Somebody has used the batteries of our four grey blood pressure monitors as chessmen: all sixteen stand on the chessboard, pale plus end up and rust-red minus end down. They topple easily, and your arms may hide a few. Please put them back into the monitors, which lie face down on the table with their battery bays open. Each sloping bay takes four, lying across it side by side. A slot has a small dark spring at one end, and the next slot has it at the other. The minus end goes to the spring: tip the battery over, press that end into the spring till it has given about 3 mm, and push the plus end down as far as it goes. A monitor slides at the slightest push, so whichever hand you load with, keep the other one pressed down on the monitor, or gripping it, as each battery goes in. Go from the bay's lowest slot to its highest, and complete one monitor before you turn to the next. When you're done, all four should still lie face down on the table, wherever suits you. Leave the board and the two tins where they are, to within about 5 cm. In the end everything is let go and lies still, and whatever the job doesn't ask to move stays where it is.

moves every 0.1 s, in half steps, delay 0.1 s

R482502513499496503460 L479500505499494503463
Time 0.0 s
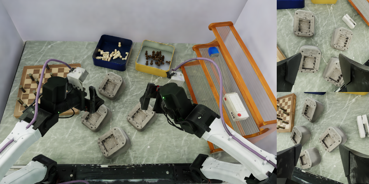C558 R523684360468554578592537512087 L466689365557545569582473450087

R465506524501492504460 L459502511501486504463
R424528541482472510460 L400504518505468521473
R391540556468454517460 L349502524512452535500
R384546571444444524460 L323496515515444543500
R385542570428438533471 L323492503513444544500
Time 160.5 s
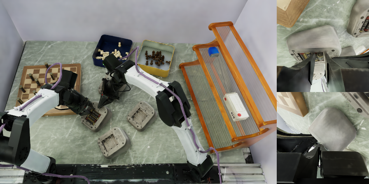C558 R467722371442579482581557490000 L459725367531591526558460571022

R670732514509504397500 L508450494514498495500
R670728514509504397500 L501478497503496498495
R670728514510504398500 L498502497494496499495
R670730514509504397500 L497514495491496501487
R670730514509504397500 L498522497488496501490
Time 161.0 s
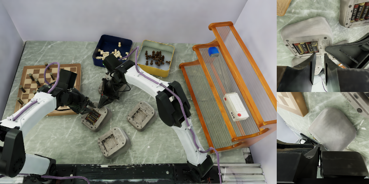C558 R467722371442579482581557490000 L460719366533589532557454568017

R670732514509504397500 L497536492482496503493
R670730514509504397500 L496546491479496505500
R670728514509504397500 L496548491479496505500
R670730514509504397500 L495546489479496505500
R670728514509504397500 L489542498488494508500
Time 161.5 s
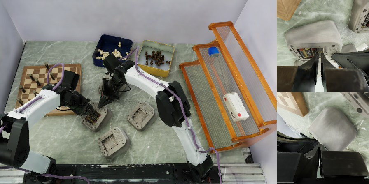C558 R467722371442579482581557490000 L460726366531592523558462572006

R670728514510504398500 L482548503492492513500
R670728514510504398500 L480542499495492513500
R670728514509504397500 L479540498495492513500
R670734514509504397500 L479540498495494513500
R670734514509504397500 L479540498495494513500
R670730514509504397500 L479540498495494513500
R670730514509504397500 L479540498495494513500
R670730514509504397500 L479540498495492513500
R670728514509504397500 L479540498495492513500
R637704512506504413500 L484504491496498508500
R607678511503506430500 L489470484498504501500
R576632511502504450500 L476426514528518505500
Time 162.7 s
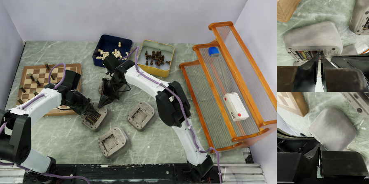C558 R467722371442580482582557490000 L460727366531592522558463573006

R543590509501504470500 L463384548559534508500
R525556505500502483500 L438380604590542521523
R507520500498500497500 L410400645608540533523
R511508498498500494500 L396440649605536549517
R513494498500498493500 L391460645601532559500
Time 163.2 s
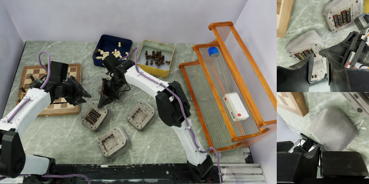C558 R467722371442579482582557490000 L452710378531581550572446544028

R518460495523484499500 L391464627597526569500
R519426492546470507500 L386464613594520576500
R547426448559452508500 L379456603591512583500
R572424404565442509500 L373444598589506587500
R588436374557442509500 L370464580571496578500
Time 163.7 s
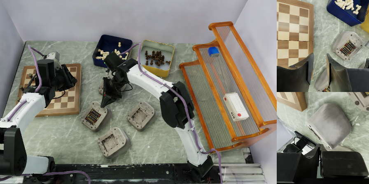C558 R475716366445582486582556510000 L432707399512553584595470505029

R583450370550446509500 L369490564552488568500
R567468396541458510500 L375510555534482549500
R560484417532468507500 L381522546524478535500
R545500445523478506500 L406524540516482520500
R534510462516486506500 L428528533512486514500
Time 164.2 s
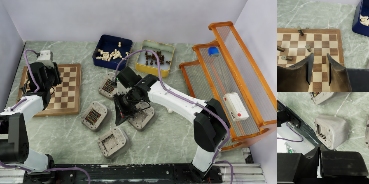C558 R489708344445583488574555539000 L414710409494538592600496509029

R520520476511490502500 L457530522507492507500
R511526485507494500500 L473528514503496505500
R501516494508494502500 L480508509507496503500
R498510497508494502500 L483494507509496503500
R496504498508494502500 L482488505509496503500
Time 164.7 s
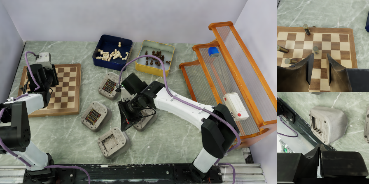C558 R494711340446583488573554542000 L409717411490540591599499512029

R496502498507496503500 L482490505509496503500
R496502498507496503500 L483492504508496502500
R496502498507496503500 L483492504508496502500
R496502498507496503500 L485494503507496503500
R499500498506496501500 L490500500
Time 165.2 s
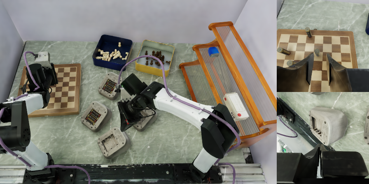C558 R493712340445583488572554543000 L407715412488537592599499513029

L497506495
L500508493
L501510494
L501504497
hold
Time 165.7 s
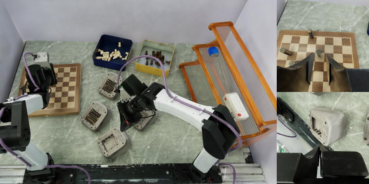C558 R493712340445583490571553546000 L407715412487535593599500514029

hold
L496502501
L491504501500496500500
L491502508504496502500
L494500516508498502500
L495514518506498501500
L498528518
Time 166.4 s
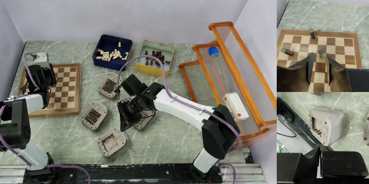C558 R493712340445583490571553546000 L405717413485535593599501515029

L499528513500500500500
L501524509
L502506506
L502494506
L502494503
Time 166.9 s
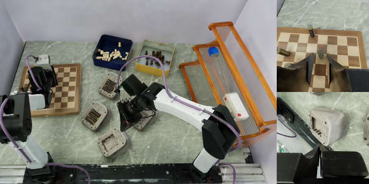C558 R493712340445583490571553546000 L405722415485536592599501516029

L502496503
L501496502
hold
hold
hold
L503500501500500500471
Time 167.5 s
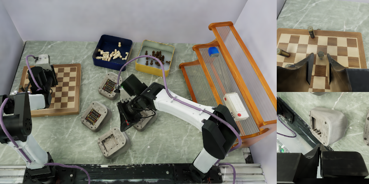C558 R493712340445583490571553546000 L405722415485535593599501516029

L503500501500500500471
L502500499500500500482
L503500501500500500488
L503500501500500500487
L503500501500500500487
R500502500489516498500 L503492493493500500490
R500506500479530498500 L503486486487502499490
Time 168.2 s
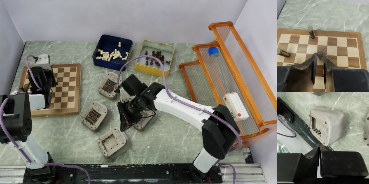C558 R493712340445583490571553546000 L405722415485535593599501516013

R499514498467548494500 L501458470470506509490
R498522497457560494500 L503430454454510515490
R497528502455566495500 L539410434446530530490
R492532506456566496500 L577402415445548543490
R490534507466556499500 L617434388440566551490
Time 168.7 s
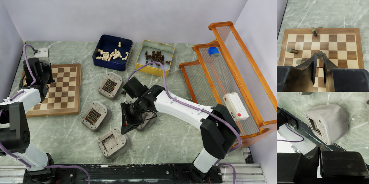C558 R494715338447584488583554515000 L406711411486547587599511510013

R486534507474546501500 L640464372437578556490
R487534509483530504500 L630480364438584558490
R486532512491520504500 L613480361442586560490
R488528511496512505500 L596474361450590559490
R490528510496508505500 L587470362457592557490
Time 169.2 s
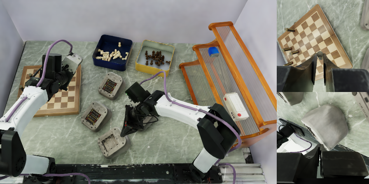C558 R493721338446583489584553490000 L435702391510572569578537450013

R493530507497504502500 L579472361463594555490
R495530506 L573474362464596554490
R508544504495504493500 L567478364469598550490
R519558504497506485500 L559480367471598547490
R547580501497508471500 L554484368476598543490
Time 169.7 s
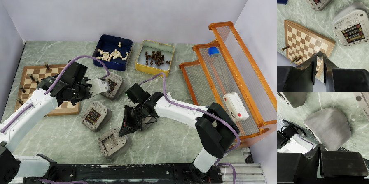C558 R492722338443582489582556489000 L452700371521586547528540413013

R571602497495508455500 L553484369478600539490
R605624493495508436500 L554490370482602537490
R637646488495508419500 L555494372484602533490
R661658483496508406500 L562502372487600526490
R685670479495506394500 L567510371489598522490
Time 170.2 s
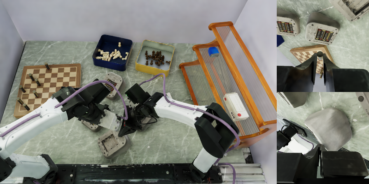C558 R491722338442581489582557489000 L469701347522595523455531416013

R681662480497506397500 L571522371492590513490
R679660481497506397500 L570536369494582509490
R679660481498506399500 L544564387492562510490
R679660481498506399500 L525578410491546508490
R679660481498506399500 L502580447491524511490
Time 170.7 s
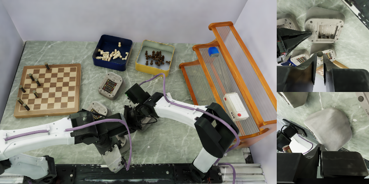C558 R491722338442581489582557489000 L482707327525596511420527447013

R679660481498506399500 L491576472492510513490
R679660481498506399500 L488556486492504513490
R679660481498506399500 L486542487494502512490
R679660481498506399500 L489520488494502509490
R679660481498506399500 L489510488493502507490
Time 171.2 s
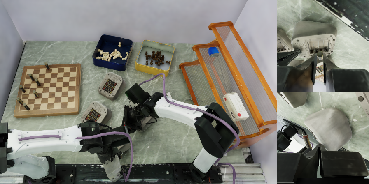C558 R491722338442581489582557489000 L482720323521598508416522451013

R679660481498506399500 L486506487493502507490
R679660481498506399500 L484506487493502507490
R679660481498506399500 L484504487493502507490
R679660481498506399500 L483504485493502507490
R679660481498506399500 L484504487493502507490
R679660481498506399500 L484504487494502509490
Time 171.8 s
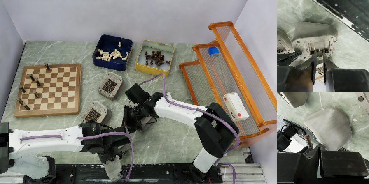C558 R491722338442581489582557489000 L482720323521598507416522451013

R679660481498506399500 L484504491496502508490
R679660481498506399500 L488502494
R679660481498506399500 L495500496
R679660481497506397500
R679660481498506399500
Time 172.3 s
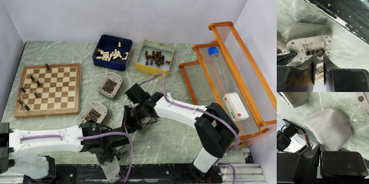C558 R491722338442581489582557489000 L480721322517598504415517451013

R679660481498506399500
R679660481498506399500 L504500502
R679660481498506399500 L504500502
R679660481498506399500 L504498502
R679660481498506399500 L504498502
R679660481498506399500 L504498502
R679660481498506399500 L504498502
R679660481498506399500 L504498502
R679660481498506399500 L504498502
R679660481498506399500 L503498501
R679660481498506399500 L503498501
R679660481498506399500 L504498502
R679660481498506399500 L504502499499500498490
R679660481498506399500 L507508495497500499490
R679660481498506399500 L509512496
R679660481498506399500 L511518498497500502490
R679660481498506399500 L511522498496500505490
R679660481498506399500 L507526500496500505490
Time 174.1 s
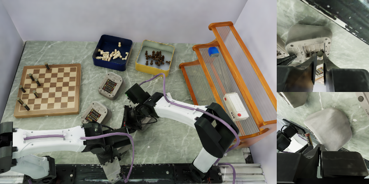C558 R491722338442581489582557489000 L480723322515599503414514451013

R679660481498506399500 L507526500497500507490
R679660481498506399500 L504524499497500507490
R679660481498506399500 L502522499497500507490
R679660481498506399500 L500518500497502507490
R679660481498506399500 L502510499
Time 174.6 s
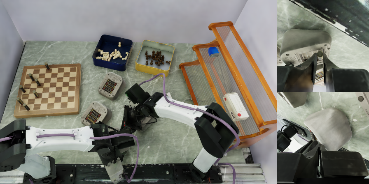C558 R491722338442581489582557489000 L480727322509600502413509451013

R679660481498506399500 L502504499
R679660481498506399500
R679660481498506399500
R679660481498506399500
R679660481498506399500
R679660481498506399500
R679660481498506399500
R679660481498506399500 L501500502501498487490
R679660481498506399500 L501502504503498476490
R679660481498506399500 L492504510505498479490
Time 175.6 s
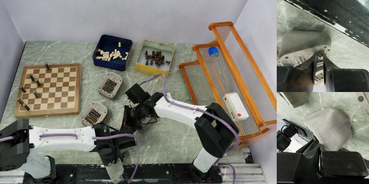C558 R491722338442581489582557489000 L481728322509600502413509452013

R679660481498506399500 L489508512505498487490
R679660481498506399500 L478510525511494502490
R679660481498506399500 L462512533516490513490
R679660481498506399500 L459516536522490518490
R679660481498506399500 L456520535528488522490
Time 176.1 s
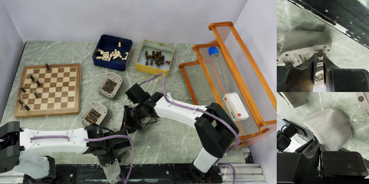C558 R491722338442581489582557489000 L480728322516599503413515453013

R679660481498506399500 L469526526529488521490
R679660481498506399500 L481530515527490518490
R679660481498506399500 L481526515523490516490
R679660481498506399500 L481522518517488510490
R679660481498506399500 L481518518512488506490
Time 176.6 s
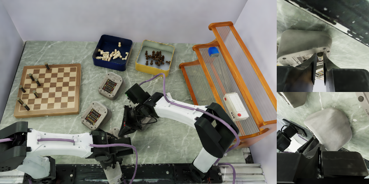C558 R491722338442581489582557489000 L480730322509599514412515454014

R679660481498506399500 L480516516509490506490
R679660481498506399500 L480516516509492506490
R679660481498506399500 L480516516509492506490
R679660481498506399500 L480516516509492506490
R679660481498506399500 L480516516509492506490
R679660481498506399500 L488508511505496504490
R679660481498506399500 L498500504500500500490
R679660481498506399500 L498500504500500500514
R679660481498506399500 L499500506502498499509
R679660481498506399500 L497500507502498499508
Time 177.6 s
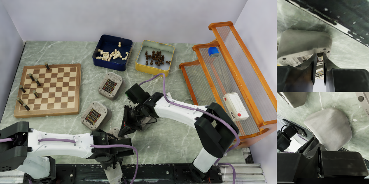C558 R491722338442581489582557489000 L480730323509599514413515454018

R679660481498506399500 L499500506
R679660481498506399500 L496502505
R679660481498506399500 L497500507
R679660481498506399500 L498474508503498491500
R679660481498506399500 L499446513505498479500
R679660481498506399500 L498444511505500479500
R679660481498506399500 L497454507505500482500
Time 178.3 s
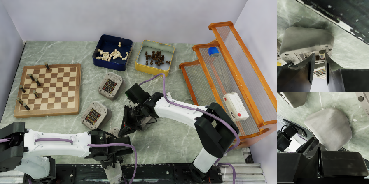C558 R491722338442581489582557489000 L481725324518597516414523454022

R679660481498506399500 L491484501501500497495
R679660481498506399500 L486504500499500506495
R679660481498506399500 L484516499498500511487
R679660481498506399500 L482522498496498515490
R679660481498506399500 L477538499496498522493
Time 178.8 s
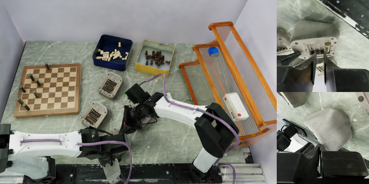C558 R491722338442581489582557489000 L482723324520596517415526454007

R679660481498506399500 L474548498495498528500
R679660481498506399500 L472550498495498528500
R679660481498506399500 L472546498495498528500
R679660481498506399500 L498536497495500511500
R679660481498506399500 L523530494493502497500
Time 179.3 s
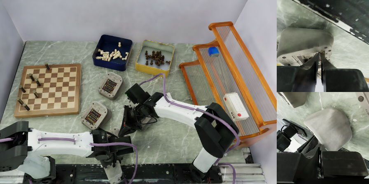C558 R491722338442581489582557489000 L480730324509599515412515454006

R679660481498506399500 L520530494494502495500
R679660481498506399500 L520528494494502495500
R679660481498506399500 L520528494494502495500
R679660481498506399500 L520528494494502495500
R679660481498506399500 L520528494494502495500
R679660481497506397500 L520528494494502495500
R679660481498506399500 L520528494494502495500
R679660481498506399500 L520528494494502495500
R679660481498506399500 L501498494497498499500
R679660481498506399500 L481468494499496503500
R679660481498506399500 L479434505501472484500
R679660481498506399500 L477400516505448465500
R679660481498506399500 L479400546508420448524
R679660481498506399500 L474422571506400442524
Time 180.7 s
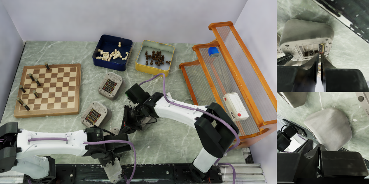C558 R491722338442581489582557489000 L478720326520596518423527442012

R679660481498506399500 L467456586504394446518
R679660481498506399500 L467476589503396444500
R679660481498506399500 L465484583506400442500
R679660481498506399500 L461484581508402438500
R679660481498506399500 L462480579509404433500
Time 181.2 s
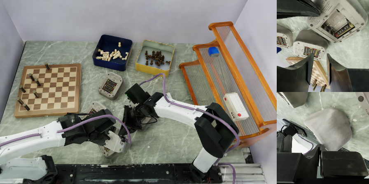C558 R491722338442581489582557489000 L472714340533588534476542413029

R679660481498506399500 L461480581512406429500
R679660481498506399500 L460478579514410425500
R679660481498506399500 L460474576517414423500
R679660481498506399500 L456470574519418419500
R679660481498506399500 L455466575521420415500
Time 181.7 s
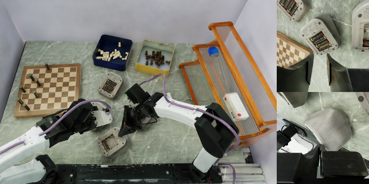C558 R491722338442581489582557489000 L459712354537569562547543423029

R679660481498506399500 L448462572525424412500
R679660481498506399500 L447456571528428410500
R679660481498506399500 L435452567533434411500
R679660481498506399500 L423448565539436412500
R679660481498506399500 L391472553537432433500
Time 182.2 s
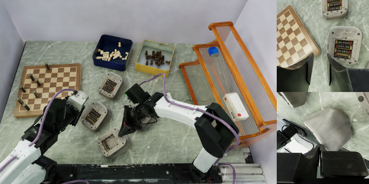C558 R491722338442581489582557489000 L445710364528546584588521459029

R679660481498506399500 L368496540530430452500
R679660481498506399500 L350496533523430470500
R679660481498506399500 L341484530519432482500
R679660481498506399500 L339472521518436490500
R679660481498506399500 L341470513515438494500
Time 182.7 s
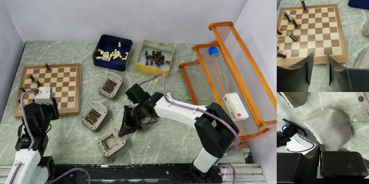C558 R491722338442581489582557489000 L415712370491533594600503508029

R679660481498506399500 L354456506522444500500
R679660481498506399500 L364436507529450504500
R679660481498506399500 L398452510526464506500
R679660481498506399500 L421476513519474504500
R679660481498506399500 L457498515512486499500
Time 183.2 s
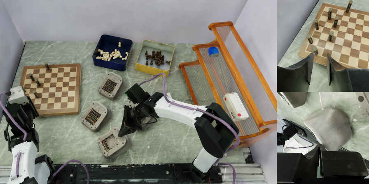C558 R491722338442581489582557489000 L388713368459531586591502542029

R679660481498506399500 L479516512505492497500
R679660481498506399500 L491506508506496498500
R679660481497506397500 L495492506510496500500
R679660481498506399500 L496488505511496502500
R679660481498506399500 L496490505510496500500
